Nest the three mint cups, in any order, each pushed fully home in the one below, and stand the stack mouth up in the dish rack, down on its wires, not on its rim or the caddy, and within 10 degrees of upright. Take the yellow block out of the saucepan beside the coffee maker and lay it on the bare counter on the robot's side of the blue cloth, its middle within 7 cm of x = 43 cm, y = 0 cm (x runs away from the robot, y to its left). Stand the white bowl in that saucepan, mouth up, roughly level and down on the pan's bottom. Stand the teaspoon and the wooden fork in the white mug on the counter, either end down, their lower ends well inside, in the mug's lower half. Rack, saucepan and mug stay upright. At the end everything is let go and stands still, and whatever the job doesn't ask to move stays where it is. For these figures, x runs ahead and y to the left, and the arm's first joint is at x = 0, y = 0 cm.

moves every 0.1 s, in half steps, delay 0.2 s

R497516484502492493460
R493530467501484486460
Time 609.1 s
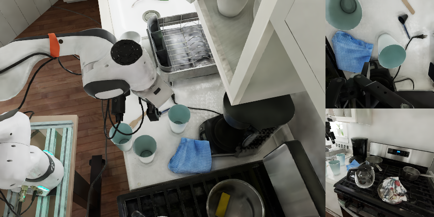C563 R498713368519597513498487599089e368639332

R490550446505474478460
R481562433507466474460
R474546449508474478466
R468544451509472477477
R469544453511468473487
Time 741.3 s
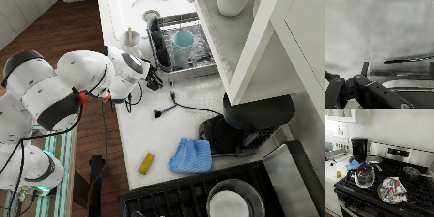C563 R500780437560578519470500595089e425654348

R497496497
R497496497
R499496496
R499496496
R499496496
R497496497
R497496497
R497496497
R497498497
R497500497
R497502497
R497502497
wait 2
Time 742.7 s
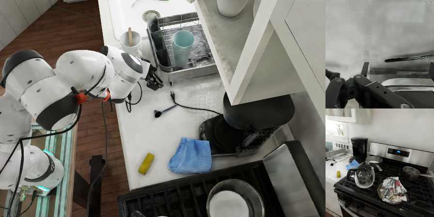C563 R500780436560577519469500595089e425654348

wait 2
R503504500
R508510504
R512516505
R516522507
R516524510
R515526516
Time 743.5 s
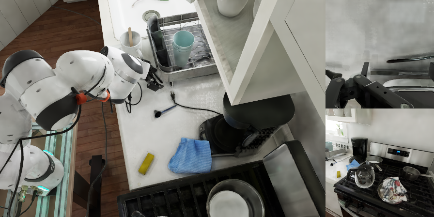C563 R500780435560578518470501595089e425654348

R516524520
R518522522
R506522516501496504500
R496524508501496507500
R487524503498496510500
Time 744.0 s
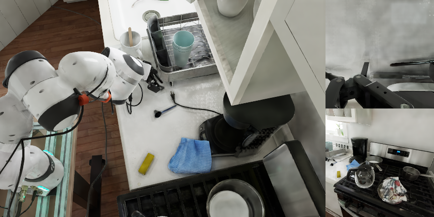C563 R501782435560578517471501596089e426655348

R477526498497496513500
R469526494497496515500
R466524489498496517500
R457526486498496517500
R455526483498496517500
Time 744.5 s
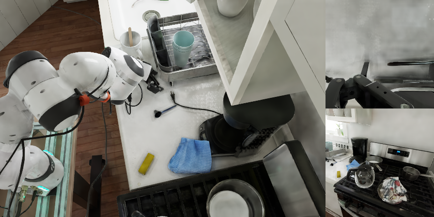C563 R499783434557580516472502596089e426655348

R456528481497496515500
R462528485497494513500
R466530487497494513500
R466534487499494514500
R462534485497496515500
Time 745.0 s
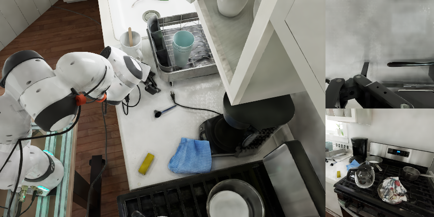C563 R496784432554583515472501596089e425654347

R458534483497496515500
R460536483496494514500
R463534486497494513500
R467536488497494513500
R470536491499494511500
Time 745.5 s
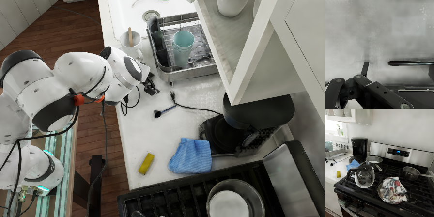C563 R495784431552584515472501596089e424653347

R470536491499494511500
R470536491498494510500
R470536491498494510500
R500500500500500500500
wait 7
R485500491498500504500
R472502484498500510500
R458504477497500513500
R447504473496498514500
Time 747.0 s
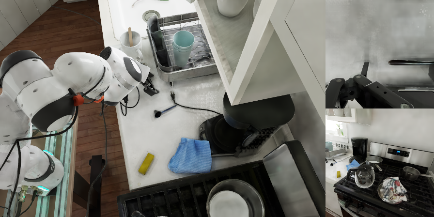C563 R494784430551585514473501596089e423652346

R456504481499496511500
R458508483499494511500
R460510486500494513500
R461514488500494513500
R468514493499496511500
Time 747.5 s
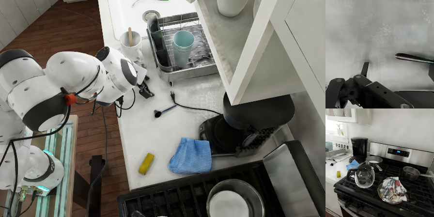C563 R489784426547588512473501596089e419650345

R469516494500496510500
R469518494500494510500
R467520494499494511500
R465522492499494511500
R462522492499494511500
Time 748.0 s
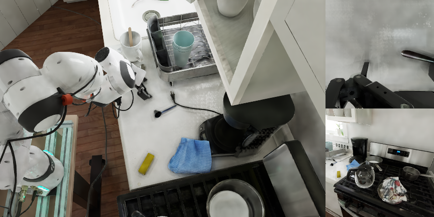C563 R486784424544589511474501596089e418649345

R462524492499494511500
R467524494499494511500
R468520495500494510500
R469520497499494508500
R472520497499494508500
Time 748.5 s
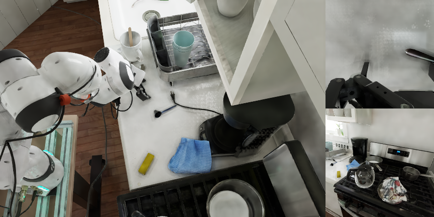C563 R485784423543590511474501596089e417649344

R473522499499494508500
R474522500499494508500
R500500500500500500500
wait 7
R506482501
R511462501500502500500
R513442503498510504460
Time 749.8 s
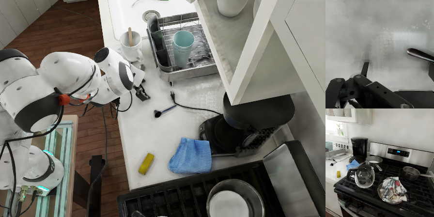C563 R484784423542590511474501596089e416648344

R512428505498516507460
R504428502497528513460
R497434500499536514462
R487452497501540517472
R482466497502542519483
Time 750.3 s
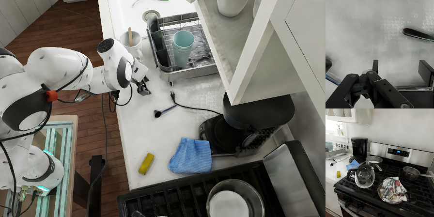C563 R486775423538592505486500599059e410645344

R478482495505544519493
R476492493508546519500
R475496495511548520500
R473496496512550521500
R471496496511550520500
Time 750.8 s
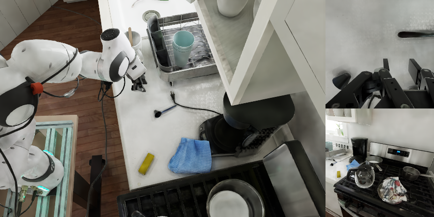C563 R481772419525597498519498598036e403643345

R468496495511550520500
R468496495511550520500
R467496494511552520500
R471496496511552520500
R473496499511552517500
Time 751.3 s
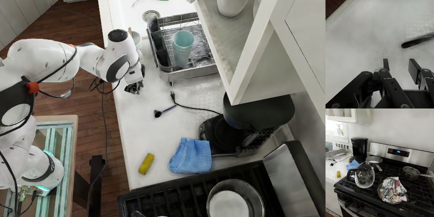C563 R475773417511599499549496587036e401642345

R477496503513552515500
R481498508513552515500
R485498513515550516500
R490498519517550514500
R496498524519552513500
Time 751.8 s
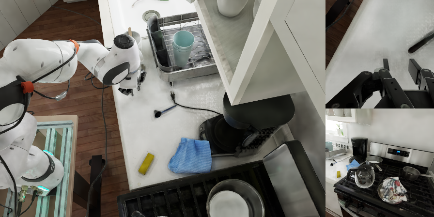C563 R471773416501600504573496568036e400642345

R501498530519552510500
R508500538522552508500
R511500542524552507500
R517502546525552505500
R519502549525552505500
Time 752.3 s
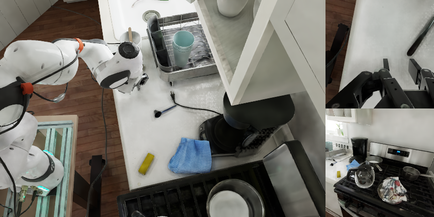C563 R470774419496598517592498538036e400642344

R519504552524550507500
R516504551524544507500
R515506550521538506500
R510504541517526504500
R509502539515522506500
